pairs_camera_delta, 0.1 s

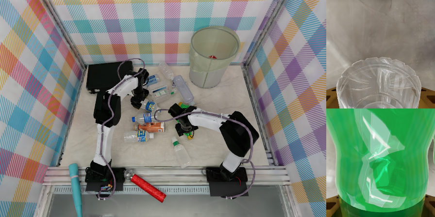R 132 119 1011, 12 33 94, 91 -41 3, 58. L -132 -36 1102, 3 48 87, 45 -79 42, 59. Camera 970, -2 -50 -87

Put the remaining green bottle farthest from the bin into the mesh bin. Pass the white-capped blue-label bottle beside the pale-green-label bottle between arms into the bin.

R: position x=+2 y=-34 z=-40 rotation rx=+7.3 ry=-5.3 rz=+4.0 grip=-23 | L: position x=+2 y=-24 z=-43 rotation rx=+8.6 ry=+5.2 rz=-1.0 grip=-24
